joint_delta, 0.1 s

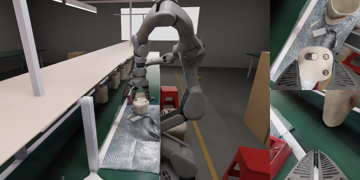R joints -66 -69 -15 -96 32 -33 46, 520 -339 35, 39 43 -81, 74 -67 0, 11. L joints -83 47 153 -139 -121 58 7, 294 214 215, 0 0 -100, -85 -53 0, 114. Camera 189 1217 665, 13 -93 -34, -99 -14 0

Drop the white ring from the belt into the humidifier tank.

R499500502499504499501498 L500500500500500500500495
